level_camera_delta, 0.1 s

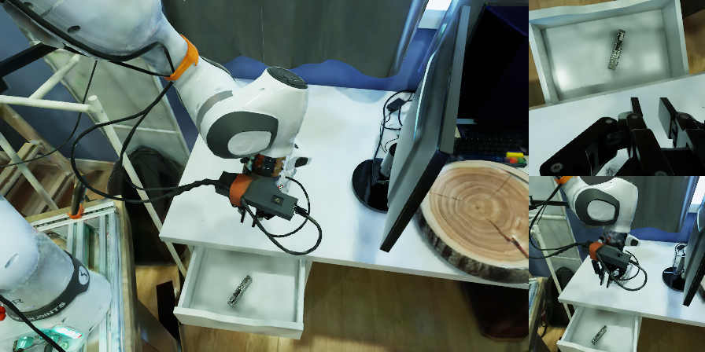R -33 609 364, -20 97 -15, -94 -15 32, 23. Camera 764, 0 78 62, 100 0 0

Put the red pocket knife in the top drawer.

R506483533493487494499
